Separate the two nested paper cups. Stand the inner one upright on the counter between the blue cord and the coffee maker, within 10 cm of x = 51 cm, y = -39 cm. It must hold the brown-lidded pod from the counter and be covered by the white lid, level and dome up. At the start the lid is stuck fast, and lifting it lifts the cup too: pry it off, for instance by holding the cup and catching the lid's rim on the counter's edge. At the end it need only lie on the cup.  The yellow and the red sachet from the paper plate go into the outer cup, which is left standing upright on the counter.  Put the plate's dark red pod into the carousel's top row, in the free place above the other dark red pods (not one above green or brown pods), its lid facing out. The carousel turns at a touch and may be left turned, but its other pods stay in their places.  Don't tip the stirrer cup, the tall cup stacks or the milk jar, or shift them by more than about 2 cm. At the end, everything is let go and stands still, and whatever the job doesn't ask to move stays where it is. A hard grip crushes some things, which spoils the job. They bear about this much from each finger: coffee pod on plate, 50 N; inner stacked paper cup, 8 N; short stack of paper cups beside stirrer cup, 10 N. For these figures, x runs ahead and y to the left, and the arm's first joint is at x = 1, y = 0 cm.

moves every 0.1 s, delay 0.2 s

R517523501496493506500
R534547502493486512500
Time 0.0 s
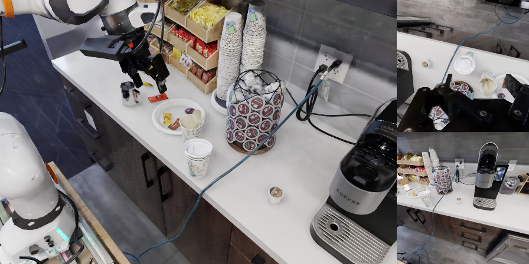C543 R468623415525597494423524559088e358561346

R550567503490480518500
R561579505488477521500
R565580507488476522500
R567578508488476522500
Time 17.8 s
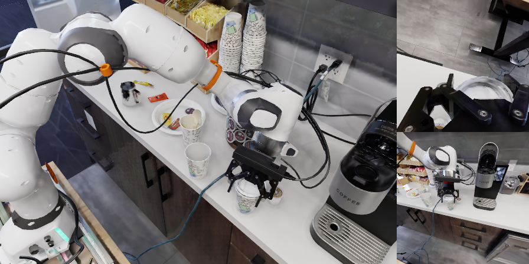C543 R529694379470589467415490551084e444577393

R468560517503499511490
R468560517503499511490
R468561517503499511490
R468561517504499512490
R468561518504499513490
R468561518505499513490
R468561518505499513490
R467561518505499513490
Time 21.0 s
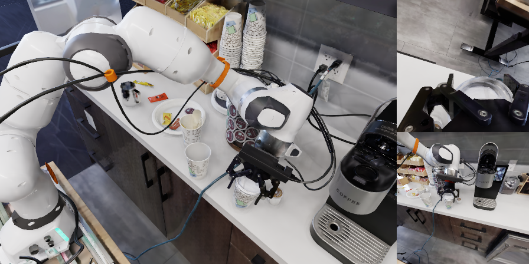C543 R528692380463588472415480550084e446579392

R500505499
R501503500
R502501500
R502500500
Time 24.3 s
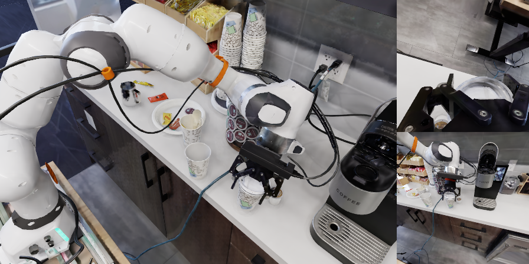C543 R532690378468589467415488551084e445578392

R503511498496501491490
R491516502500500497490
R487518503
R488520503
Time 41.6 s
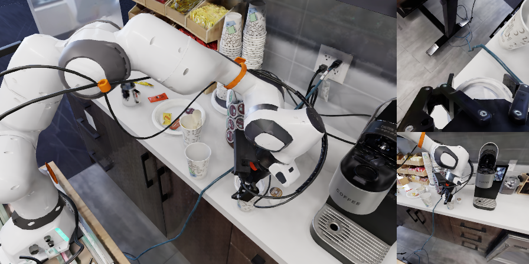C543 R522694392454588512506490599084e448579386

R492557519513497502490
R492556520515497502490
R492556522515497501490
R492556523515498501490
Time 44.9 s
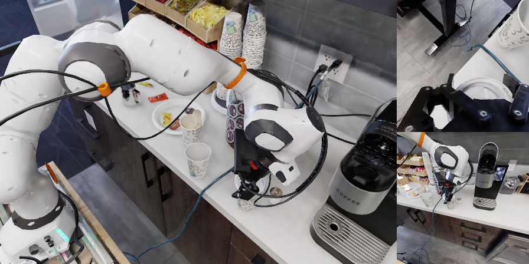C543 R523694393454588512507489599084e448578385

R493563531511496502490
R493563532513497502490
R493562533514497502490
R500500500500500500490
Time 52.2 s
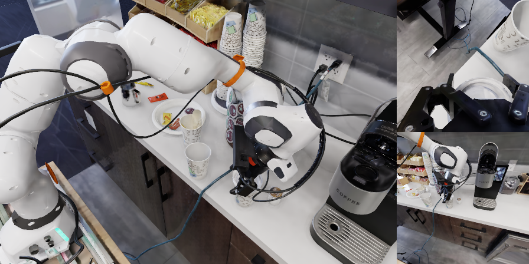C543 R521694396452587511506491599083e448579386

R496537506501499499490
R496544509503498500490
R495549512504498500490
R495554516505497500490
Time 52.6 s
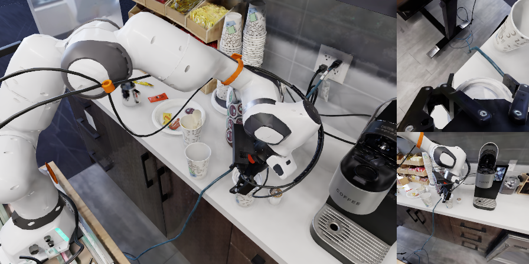C543 R521694397453588509506493600083e448579387

R494557519506497500490
R494561521507497500490
R494562523508497500490
R494563524509497500490
R493562525510497500490
R493561525512497500490
R493560526513497500490
R493559526514497500490
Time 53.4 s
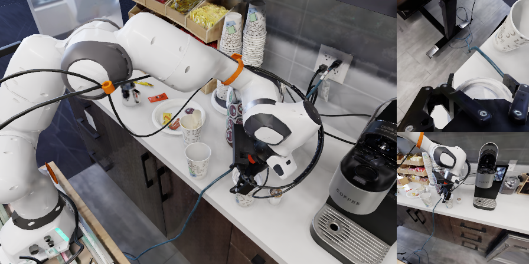C543 R521694397453588510506492600083e448579386

R493558526515497500490
R493556526515498500490
R493555525515498500490
R493553524514498500490
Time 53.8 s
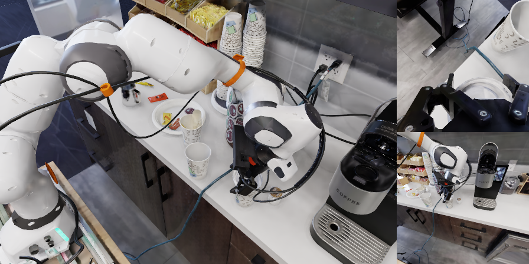C543 R521694397453587514505487599083e448579385

R493549522513498499490
R494545520512499499490
R494539519510499499490
R495533517509499499490
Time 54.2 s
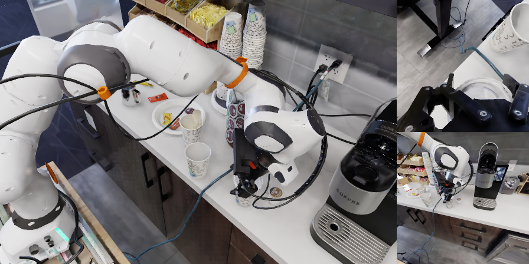C543 R521693396453586518506482598083e448578383

R496528516508499499490
R497522515507499498490
R497521515506499498490
R497520515506500498490
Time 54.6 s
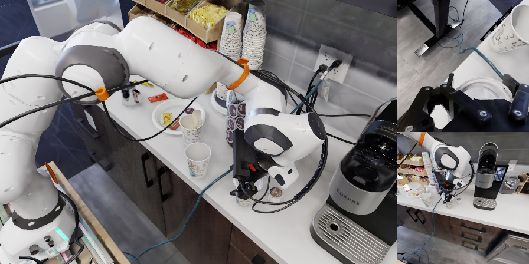C543 R521693395453586520506480598083e448578383

R497520515506500498490
R497520515506499498490
R498520515506499499490
R498520515506499499490
R498520515506499499490
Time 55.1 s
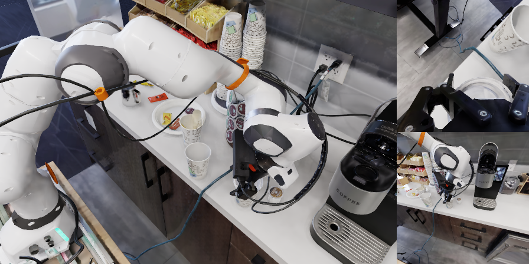C543 R521693395453586521506480598083e448578382

R498520515506499499490
R498520515506499499490
R498520515506499499490
R497523516506499499490
R497526518507499499490
R496528519507499499490
R496530521507499498490
R496530523507499498490
R496530524508499498490
R496530525508499499490
R497528523507499499490
R500500500500500500490
hold
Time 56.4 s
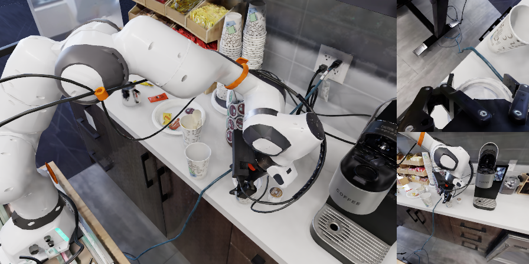C543 R521693397454586521506479598083e448578382

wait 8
R500496499
R500492499
R500492494497500500490
R500493489494500500490
R501494485491501500490
R501494484490501499490
R502495486491501499490
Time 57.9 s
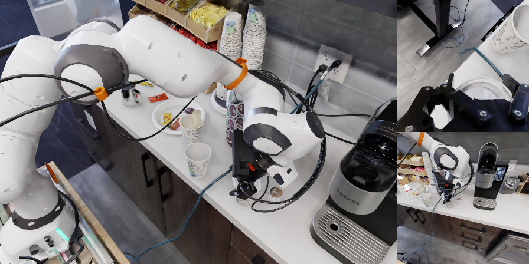C543 R521693395453587518506482598083e448578383

R502496488492500499490
R502498493495500498490
R503499496497500498490
R503499499
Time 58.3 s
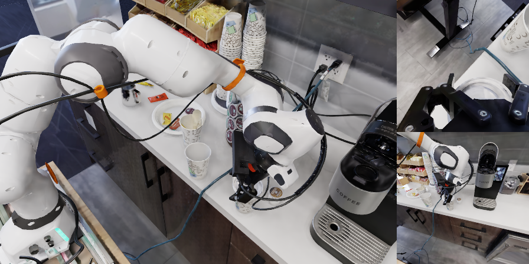C543 R520694390453588511506491599083e448577383

R503499499
R503499500
R503499500
R502499500
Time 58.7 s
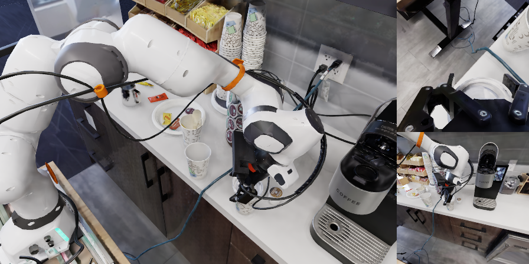C543 R521694389453588510506492600083e448577383

hold
hold
hold
R499498500
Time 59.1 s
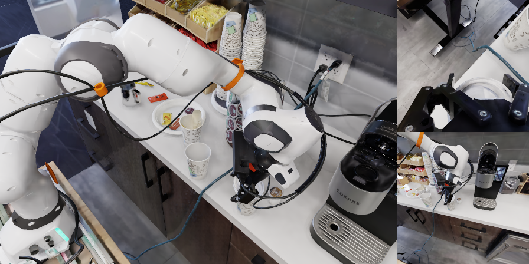C543 R521694389454588509506493600083e447577384

R499498501
R498505501
R496514502500500501490
R496521504501500501490
R495530506502499502490
R494540510503499502490
R493549514504498502490
R493555519506498502490
R492560523507497503490
R492563527509497503490
R492565531510497503490
R492564531510497503490
R492563531509497503490
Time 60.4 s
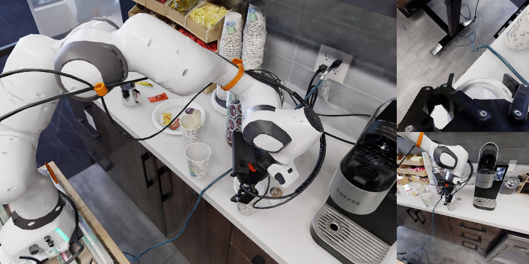C543 R521694389455589509506493600083e447577384

R491562531509498503490
R491561533510497503490
R491560535511497503490
R491559537512497503490
R491558538512498503490
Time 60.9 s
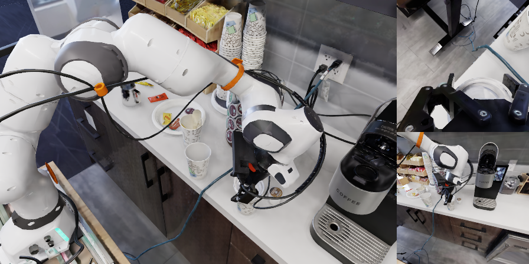C543 R522694390455589509505492600083e447577384

R491560539513498503490e522527503
R491560538514498503490
R490564536514498503490e524529503
R490566535514498504490e525531503
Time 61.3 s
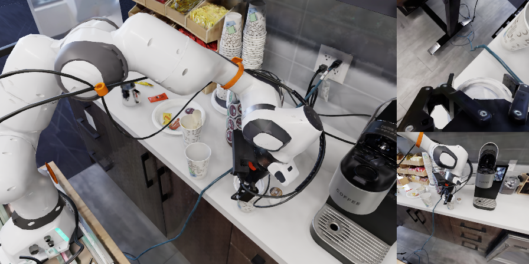C543 R522694391455589510504491599083e447577384

R490568533513498504490
R488576538515497505490e529536503
R488577533513497505490
R490576528512497505490e530537502
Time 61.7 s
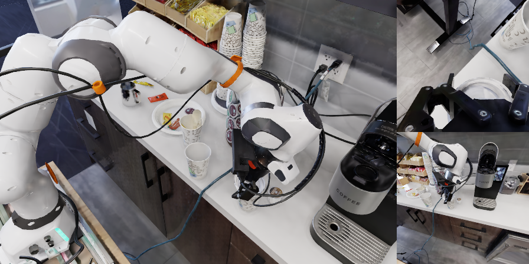C543 R522694392456589511505490599083e446576384

R490578525511497505490
R488586528512497506490e534543502
R488588526511497506490e536544502
R500500500500500500490
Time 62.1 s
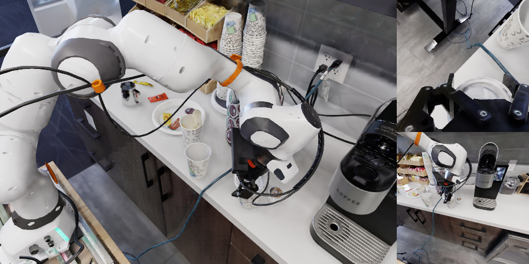C543 R522694394457589513505488599083e446576384

R500500500
R498508499
R496513499
R498512499
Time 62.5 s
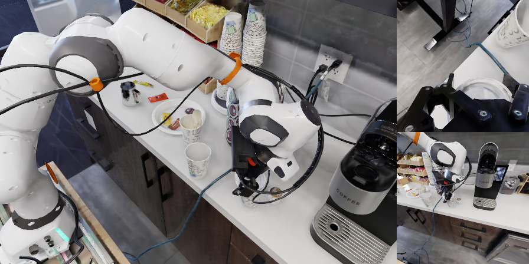C543 R523692394459590512505489599083e445575385

R501508500
R503505501
R503504501
R503504501
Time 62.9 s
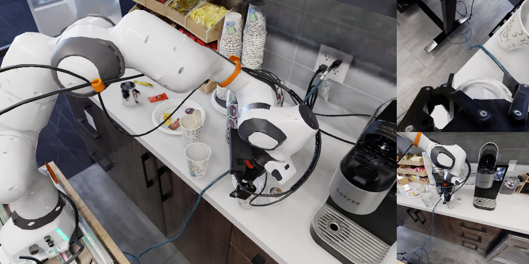C543 R521694394457590512505489599083e446576385

R503504501
R503504501
R503504501
R504501502500500501490
R505498503498500503490
R505499503498500504490
R504500503497501504490
R503500502497501503490
R502500501497501503490
R501500500498501502490
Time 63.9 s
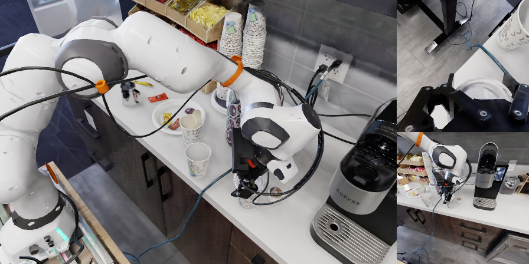C543 R522694394456589512505489599083e447577385

R501500500498501502490
hold
hold
hold
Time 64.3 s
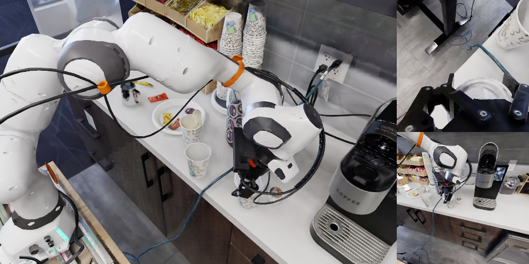C543 R523694395455589511505490599083e448578385

hold
hold
R499501498
R499501498
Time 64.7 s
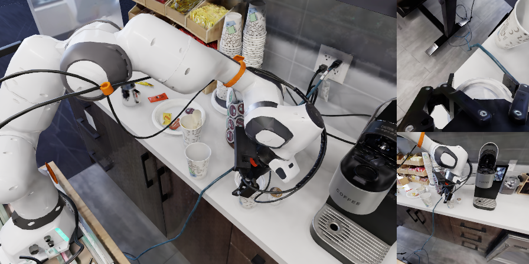C543 R523694395454588511506491599083e448579386

R499501498
R498499498
R498497498498500500490
R497495498
R497493498497501501490
R496491498
R496490498498501501490
R497490499
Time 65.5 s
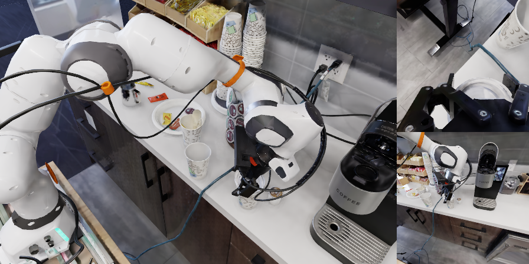C543 R523694395454588509506493600083e448579386

R498490500
R499490500
R499490500
R499491500
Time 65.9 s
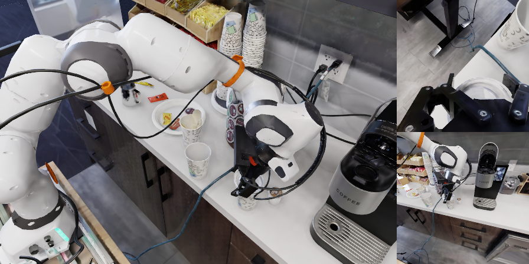C543 R522694394453588508507495600083e448579386

R498493501
R498494501
R498496501
R498498500
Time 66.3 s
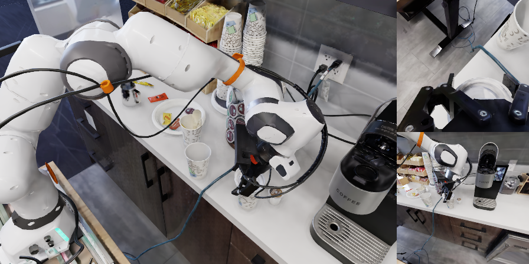C543 R522692394453588508507495600083e448579386

R497500500
R497501500
R497501500
R497501500
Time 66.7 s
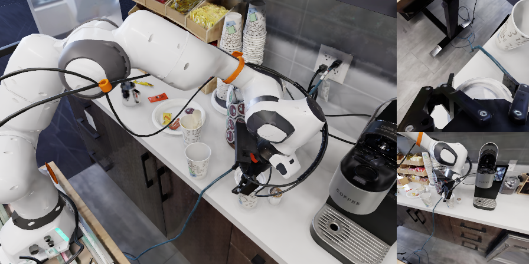C543 R522691394453588508507495600083e448578386

R498501500
hold
hold
hold
hold
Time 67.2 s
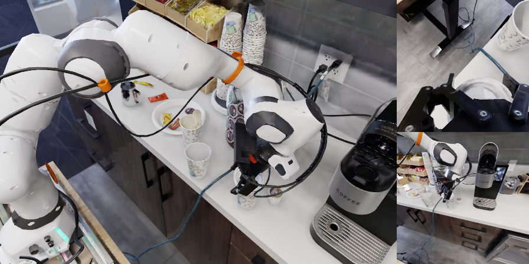C543 R521691394453588508507495600083e447578386

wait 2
R500504500
R499506500501499499490
R499508500
R499509501
R500511501
R500513501
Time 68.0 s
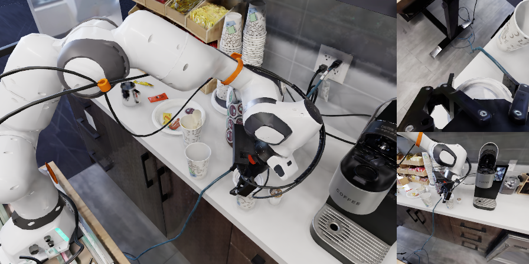C543 R521692394453588508507495600083e447578386

R500515502
R501516503
R500521505503498500490
R500527507503498501490
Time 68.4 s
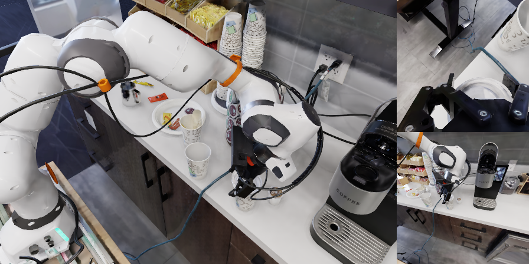C543 R520694394453588508507495600083e447578386

R499533510505498501490
R498539514506497501490
R498544517507497501490
R497550521508497501490
R497553524509497502490
R496556527509497502490
R496557529510498502490
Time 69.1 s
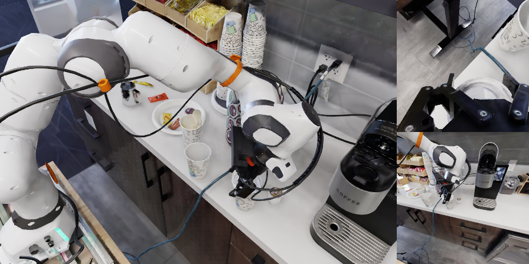C543 R520694394453588508506494600083e447578386

R496558531511498502490
R496558531512498502490
R500500500500500500490
R500500500
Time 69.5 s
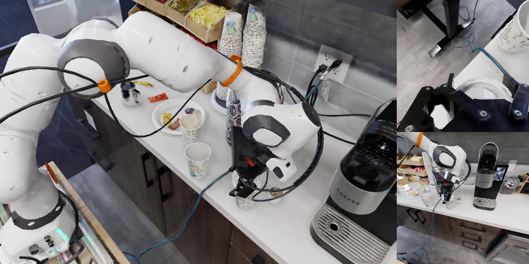C543 R521694394453588509505493600083e447578386

R500504496
R500504496
R500504496
R500504496
R500504497
R500504497
R500504497
R500504498
R499512497
R497519496501501500490
R497524498
R496530500503501501490
R496535503504500501490
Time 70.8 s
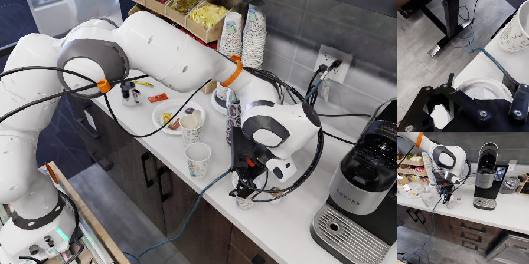C543 R520694394454588509505493600083e447578386

R495540506505499501490
R495544509506499502490
R494549512506499502490
R494551514507498502490
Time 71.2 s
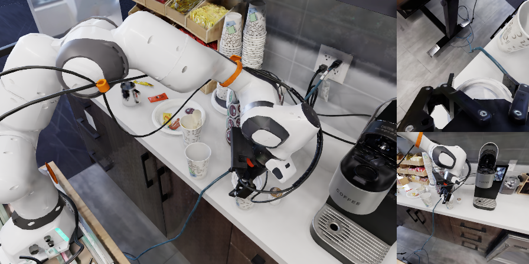C543 R520694394454588510505492600083e447577386

R494554516507498502490
R494555517507498502490
R494555518507498502490
R494555518507498502490
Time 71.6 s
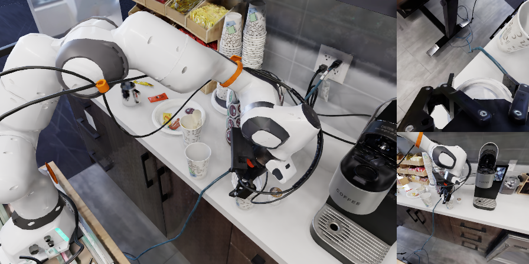C543 R520694394454588511505491599083e447577386

R494555518507498502490
R493555518507498502490
R493555518507498502490
R493555518507498502490
R493555518507498502490
R493555518507498502490
R493555518507498502490
R500500500500500500490
hold
R500500500
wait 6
R498507501
R497517502
R496527505501500501490
R495537508502500501490
R495545512503499502490
R494551516505499502490
R494553516505499502490
R494555520506498502490
R493556522507498502490
R493557523507498502490
R493556525508498502490
R493556527508498502490
R493555528509498502490
R493554529509497502490
R493553529511498502490
R492552529512498502490
R492551529514498502490
R492550530514498502490
R491549530515498502490
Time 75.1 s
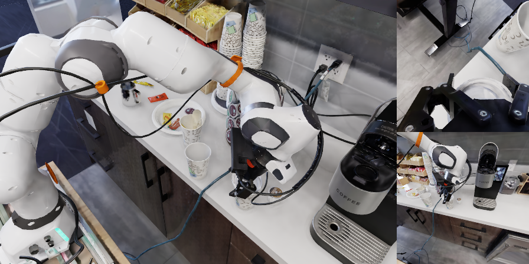C543 R521694394454588512505489599083e447577385

R491548530515498502490
R491548531516498502490
R491547531516498502490
R491547532516498502490
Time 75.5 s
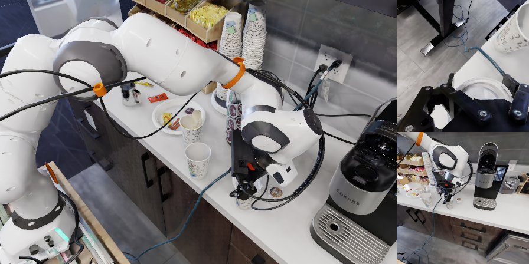C543 R521693394455588517505484599083e447577383

R490545531515498502490
R491543530514498502490
R491545529513498502490e518521501
R493546528512498502490
